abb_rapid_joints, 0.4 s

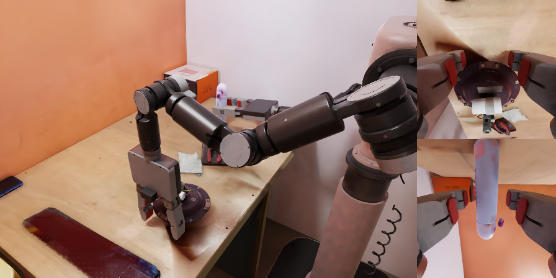R joints -81 105 -144 45 -98 -56 116, 679 -167 99, 98 -1 -18, 1 100 3, 98. L joints -142 -78 109 -56 -26 104 -98, 474 504 32, 0 -5 -100, 100 -5 0, 106. Camera 9 976 752, 46 -71 -54, -84 -55 1
T_ROB_R: MoveAbsJ [-81.2,105.1,-143.8,45.2,-97.8,-55.6,115.8], vmax, fine, tool0;
T_ROB_R: g_MoveTo 97.8;
T_ROB_L: MoveAbsJ [-142.2,-77.7,108.8,-55.6,-26.0,103.6,-98.0], vmax, fine, tool0;
T_ROB_L: g_MoveTo 105.9;

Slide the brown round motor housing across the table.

T_ROB_R: MoveAbsJ [-94.2,101.5,-148.0,69.4,-94.4,-58.4,97.1], vmax, fine, tool0;
T_ROB_R: g_MoveTo 97.5;
T_ROB_L: MoveAbsJ [-140.9,-81.7,108.2,-59.5,-27.9,105.6,-97.7], vmax, fine, tool0;
T_ROB_L: g_MoveTo 106.0;
